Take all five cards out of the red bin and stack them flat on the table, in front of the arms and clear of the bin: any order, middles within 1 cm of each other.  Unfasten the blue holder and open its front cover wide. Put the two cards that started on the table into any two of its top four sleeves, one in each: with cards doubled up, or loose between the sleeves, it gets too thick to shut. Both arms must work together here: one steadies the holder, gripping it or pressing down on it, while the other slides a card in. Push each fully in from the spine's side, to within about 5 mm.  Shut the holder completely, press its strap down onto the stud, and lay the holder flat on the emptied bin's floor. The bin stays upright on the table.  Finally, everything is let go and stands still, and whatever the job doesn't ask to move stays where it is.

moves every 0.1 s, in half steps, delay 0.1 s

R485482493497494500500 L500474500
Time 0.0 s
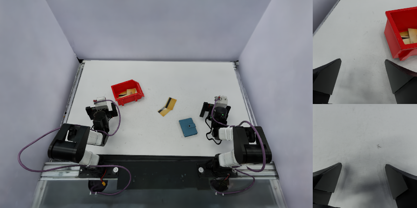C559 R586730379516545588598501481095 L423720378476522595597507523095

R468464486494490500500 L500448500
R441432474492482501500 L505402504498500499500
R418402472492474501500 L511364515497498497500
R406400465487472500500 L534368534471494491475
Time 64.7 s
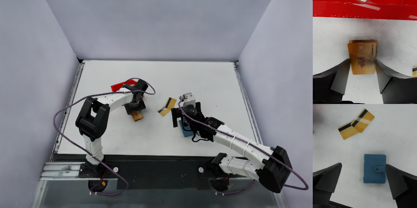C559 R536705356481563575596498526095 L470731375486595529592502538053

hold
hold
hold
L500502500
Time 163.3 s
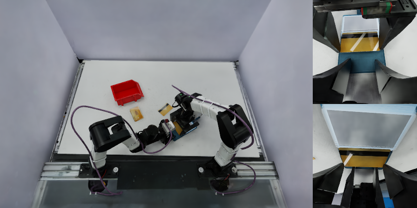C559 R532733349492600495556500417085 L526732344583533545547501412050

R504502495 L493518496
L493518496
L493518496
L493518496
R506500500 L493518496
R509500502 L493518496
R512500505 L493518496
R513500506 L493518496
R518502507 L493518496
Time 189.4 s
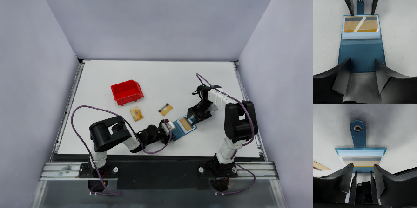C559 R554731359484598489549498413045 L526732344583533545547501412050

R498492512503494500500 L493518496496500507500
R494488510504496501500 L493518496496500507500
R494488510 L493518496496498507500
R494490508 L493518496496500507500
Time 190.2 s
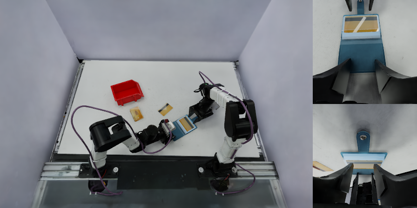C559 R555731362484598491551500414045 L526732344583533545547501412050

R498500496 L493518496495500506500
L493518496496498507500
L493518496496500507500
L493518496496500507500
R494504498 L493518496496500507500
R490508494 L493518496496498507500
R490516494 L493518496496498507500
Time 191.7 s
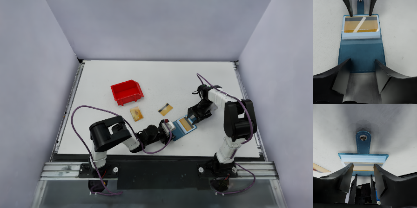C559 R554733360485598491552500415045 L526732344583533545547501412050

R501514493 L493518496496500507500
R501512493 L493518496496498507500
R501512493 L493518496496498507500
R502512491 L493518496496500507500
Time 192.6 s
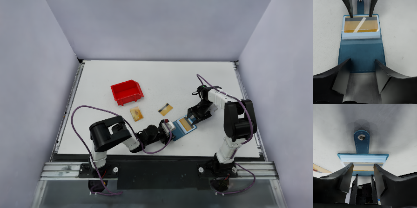C559 R553733360484598490550500414045 L526732344583533545547501412050

R470512474 L493518496496500507500
R470512477 L493518496495500506500
R470512477 L493518496495500506500
R473510477 L493518496496500507500
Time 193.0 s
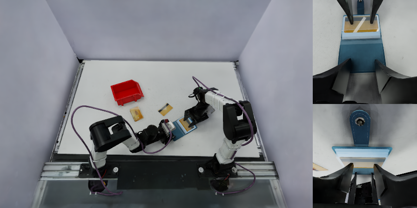C559 R548733357483598490551499414045 L526732344583533545547501412050

R482510482 L493518496496500507500
R492510488 L493518496496498507500
R499510492 L493518496496498507500
R502510494 L493518496495498506500
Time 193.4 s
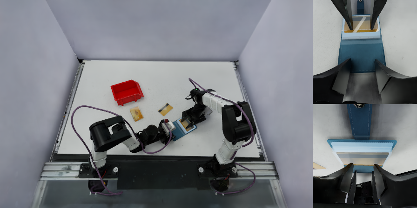C559 R545733355483598489551499414045 L526732344583533545547501412050

R502496494 L493518496496498507500
R504480493 L493518496496498507500
R502466494 L493518496496498507500
R503452497 L493518496496498507500
R501452498 L493518496496498507500
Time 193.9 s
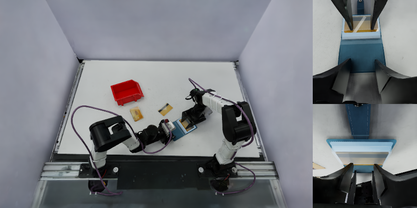C559 R545733354484598488551498414045 L526732344583533545547501412050

R502456507505498497500 L493518496496498507500
R522470521507498498500 L493518496496500507500
R540482534507500498500 L493518496496498507500
R558490546508500499500 L493518496496498507500
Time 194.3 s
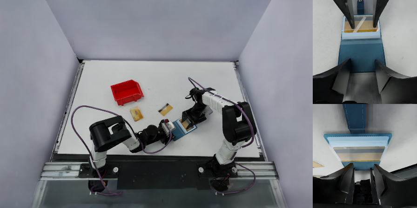C559 R545731354485598487551496414045 L526732344583533545547501412050

R568498553506498500500 L493518496496498507500
R550500540504494498500 L493518496496498507500
R529496525504492498500 L493518496496498507500
R512488513506490500500 L493518496496498507500
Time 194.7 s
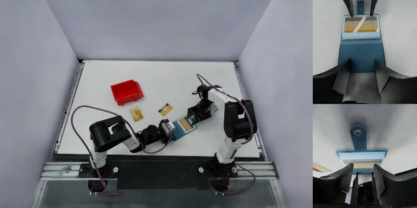C559 R553732359484598488548497412045 L526732344583533545547501412050

R505484512506492500500 L493518496496498507500
R505484512506494500500 L493518496496498507500
R505484512506496500500 L493518496496498507500
R505486510 L493518496498498506500
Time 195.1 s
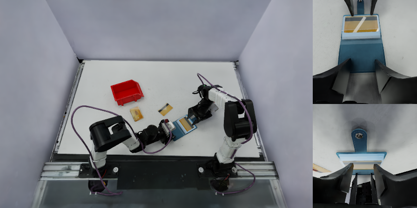C559 R554732360484598488550498413045 L526732344583533545547501412050

R505490504 L493518496496498507500
R504494501 L493518496496498507500
R502494501 L493518496495498506500
R500496503 L493518496496498507500
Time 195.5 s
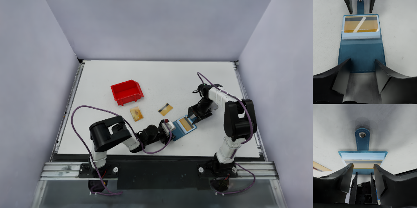C559 R554731360485598489552498414045 L526732344583533545547501412050

R499496502 L493518496496498507500
L493518496496498507500
L493518496496498507500
R497504500 L493518496496498507500
R497510497 L493518496496498507500
R497516497 L493518496495498506500
R498522499 L493518496496498507500
R500526494 L493518496496500507500
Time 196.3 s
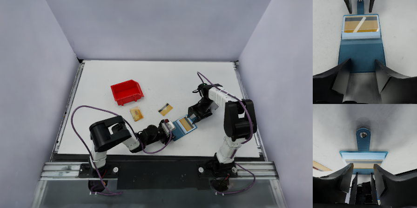C559 R554731361485598490552499414045 L526732344583533545547501412050

R502530488 L493518496496498507500
R502526488 L493518496496498507500
R502520491 L493518496496498507500
R500516494 L493518496496498507500
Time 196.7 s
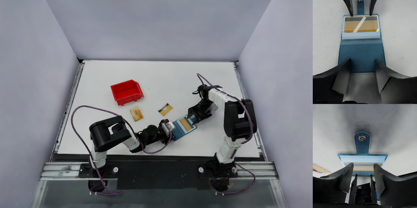C559 R554733360485598490552499414045 L526732344583533545547501412050

R500514494 L493518496496498507500
R501514493 L493518496496498507500
R501514493 L493518496496498507500
R501512493 L493518496496500507500
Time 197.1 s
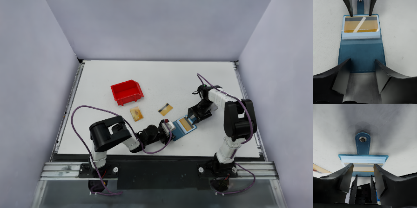C559 R554733361485598491552500414045 L526732344583533545547501412050

R501512493 L493518496496498507500
R501512493 L493518496496498507500
R501512493 L493518496496498507500
R499512492 L493518496496498507500
R492512485 L493518496495498506500
R483512480 L493518496496498507500
R474512475 L493518496496498507500
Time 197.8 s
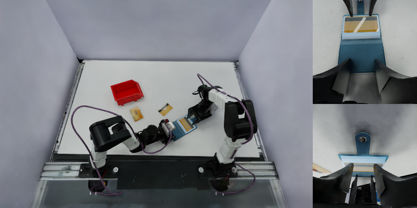C559 R554733361484598492552501414045 L526732344583533545547501412050

R467512471 L493518496496498507500
R464514472 L493518496495498506500
R465512473 L493518496496498507500
R464512475 L493518496496498507500
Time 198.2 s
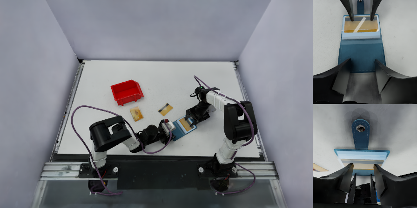C559 R550733358485598491552500415045 L526732344583533545547501412050

R464512475 L493518496496498507500
R473512479 L493518496496498507500
R483512486 L493518496496498507500
R492512491 L493518496496498507500
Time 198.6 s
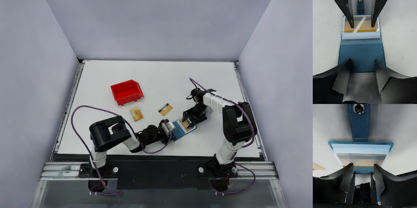C559 R546733355485598491552500415045 L526732344583533545547501412050

R494512492 L493518496496498507500
R494496492 L493518496496498507500
R494482492 L493518496496498507500
R492466494 L493518496496498507500
R493452496 L493518496495498506500
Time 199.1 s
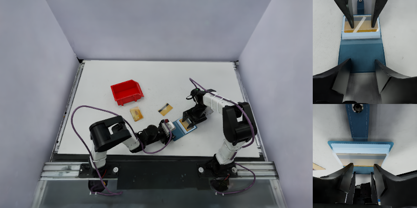C559 R546733355485598490551499414045 L526732344583533545547501412050

R492454501 L493518496495498506500
R492462503 L493518496496498507500
R511484512 L493518496496498507500
R532496524 L493518496496498507500
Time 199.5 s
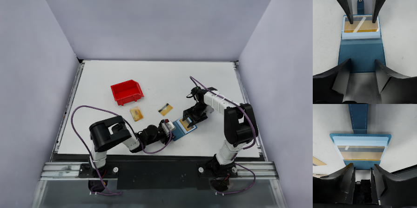C559 R546729354485598490551499414045 L526732344583533545547501412050

R548504539 L493518496496500507500
R559510548 L493518496496498507500
R541512532 L493518496495498506500
R520510517497492500500 L493518496496498507500
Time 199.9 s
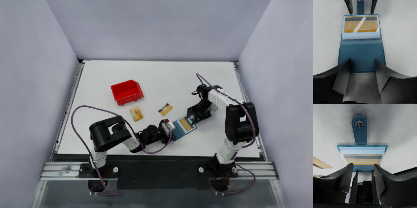C559 R553730359484598491548500413045 L526732344583533545547501412050

R502502507497492500500 L493518496496498507500
R498500506499494502500 L493518496496498507500
R496500507 L493518496495498506500
R498500506 L493518496496498507500
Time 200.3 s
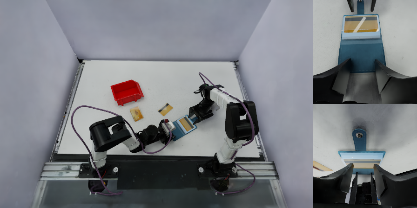C559 R555731360485598491550500413045 L526732344583533545547501412050

R496500505 L493518496496498507500
L493518496496498507500
L493518496495498506500
L493518496496498507500
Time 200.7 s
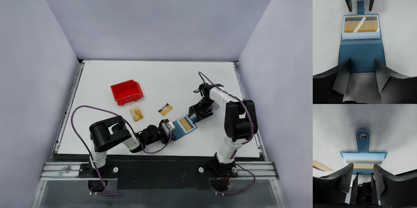C559 R555731361485598490551500414045 L526732344583533545547501412050

L493518496496498507500
L493518496496498507500
L493518496496498507500
L493518496496500507500
R494504498 L493518496496498507500
R487508494 L493518496495498506500
R487516494 L493518496495498506500
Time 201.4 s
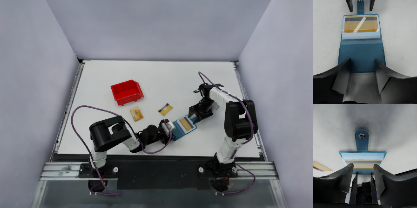C559 R555731361485598490551499414045 L526732344583533545547501412050

R490524497 L493518496496500507500
R497530495 L493518496496500507500
R502532488 L493518496496498507500
R502526488 L493518496496498507500
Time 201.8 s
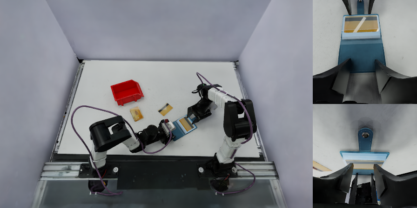C559 R553732361485598490553500415045 L526732344583533545547501412050

R501518493 L493518496496498507500
R501514496 L493518496495498506500
R501514496 L493518496496498507500
R501514496 L493518496496498507500
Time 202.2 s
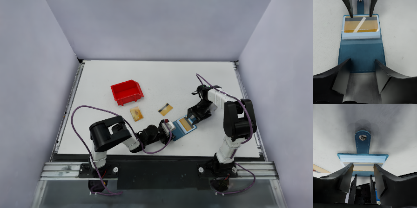C559 R553733360485598490553499415045 L526732344583533545547501412050

R501512493 L493518496496498507500
R502512491 L493518496495498506500
R502512491 L493518496496498507500
R504512493 L493518496496498507500
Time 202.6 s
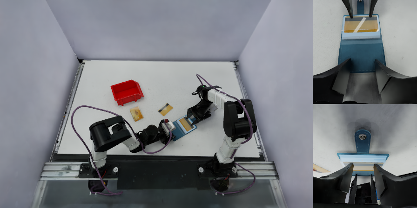C559 R553733360484598490552499415045 L526732344583533545547501412050

R504510493 L493518496496498507500
R495510488 L493518496495498506500
R486510483 L493518496495498506500
R478510476 L493518496496498507500
R472512474 L493518496496500507500
R470512474 L493518496496498507500
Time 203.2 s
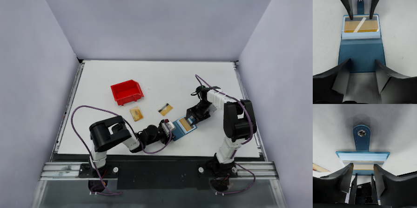C559 R551733359483598489551499414045 L526732344583533545547501412050

R471512475 L493518496495498506500
R471512475 L493518496495498506500
R474512475 L493518496496498507500
R483510480 L493518496496498507500
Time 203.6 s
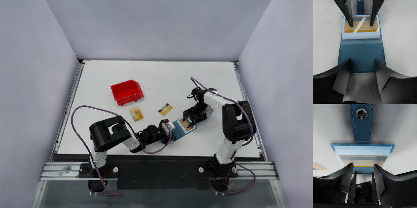C559 R546733356483598489552499414045 L526732344583533545547501412050

R493510486 L493518496496498507500
R499510492 L493518496496498507500
R502512491 L493518496495500506500
R502496491 L493518496496498507500
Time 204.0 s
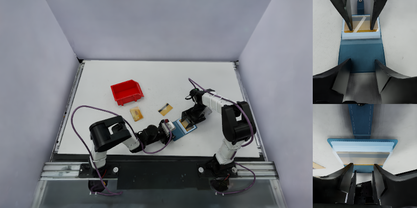C559 R544733355483598489551499414045 L526732344583533545547501412050

R502480491 L493518496496498507500
R502466491 L493518496495498506500
R501452496 L493518496495498506500
R503452500 L493518496496498507500
R502456507505500497500 L493518496496498507500
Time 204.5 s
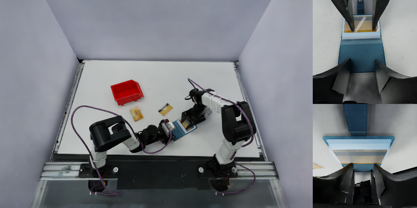C559 R544732353484598487551497414045 L526732344583533545547501412050

R521474518507500498500 L493518496495498506500
R541486529505500497500 L493518496495498506500
R559494542507500498500 L493518496496498507500
R571502550507498498500 L493518496496498507500
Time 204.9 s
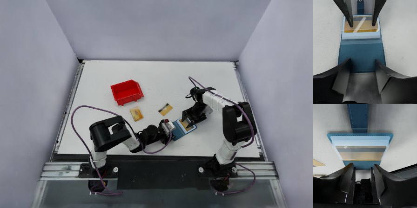C559 R546730355484598488551498414045 L526732344583533545547501412050

R552504534 L493518496495500506500
R530502520503494497500 L493518496495500506500
R511494512504492498500 L493518496496498507500
R505490512504494498500 L493518496496498507500
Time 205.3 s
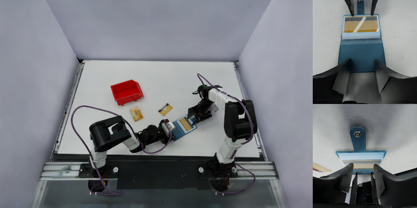C559 R554732359484598488549498413045 L526732344583533545547501412050

R504490511504494498500 L493518496496498507500
R504490511 L493518496496498507500
R505492507 L493518496496498507500
R504496501 L493518496496498507500
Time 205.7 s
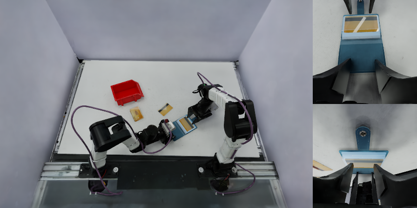C559 R554731361484598490551500414045 L526732344583533545547501412050

R503500497 L493518496495498506500
L493518496495498506500
L493518496496498507500
L493518496496498507500
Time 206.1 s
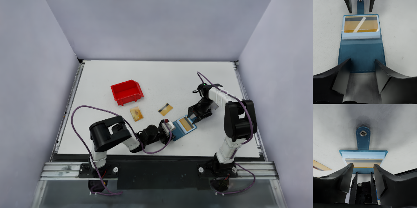C559 R554731361485598490552499414045 L526732344583533545547501412050

L493518496496498507500
R494504498 L493518496496498507500
R488510495 L493518496496498507500
R490518494 L493518496496498507500
R490524494 L493518496496498507500
R494530492 L493518496496498507500
R496532486 L493518496495498506500
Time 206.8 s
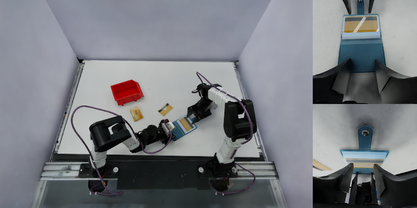C559 R553731361485598490553500415045 L526732344583533545547501412050

R496526486 L493518496496498507500
R496518489 L493518496496498507500
R495514493 L493518496496498507500
R495512493 L493518496495498506500
